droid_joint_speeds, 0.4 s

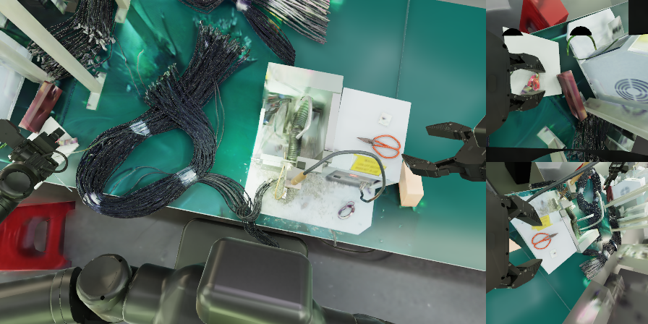R joints 92 -84 -110 -120 -59 53 55, 428 -341 255, 32 50 -80, 84 -54 0, 90. L joints 113 65 80 -112 128 3 39, 289 682 27, 31 44 -84, 82 -57 0, 51. Camera 155 27 992, 19 4 -98, 20 -98 0

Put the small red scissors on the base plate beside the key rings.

[0.00, 0.00, 0.00, 0.00, 0.00, 0.00, 0.00, 0.17, -0.08, -0.05, -0.36, -0.79, -0.66, -1.15, 0.44, 0.66]
